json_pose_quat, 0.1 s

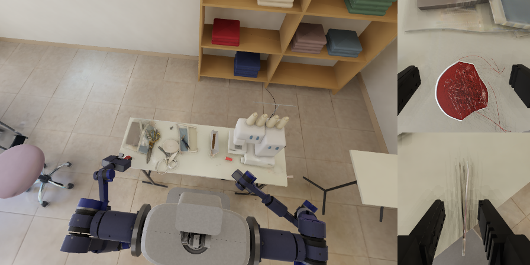R 355 -295 34, 40 -31 -86, -61 -79 0, 24. L 400 523 47, 64 -12 -76, -17 -99 1, 68. Camera 19 9 1312, 44 3 -90, 11 -99 2
{"right": {"position": [0.355, -0.295, 0.034], "rotation": [0.085, 0.913, -0.313, 0.248], "gripper": 0.024}, "left": {"position": [0.400, 0.523, 0.047], "rotation": [0.035, 0.935, -0.078, 0.345], "gripper": 0.068}}

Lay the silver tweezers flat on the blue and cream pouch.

{"right": {"position": [0.356, -0.294, 0.025], "rotation": [0.085, 0.914, -0.313, 0.246], "gripper": 0.022}, "left": {"gripper": 0.067}}
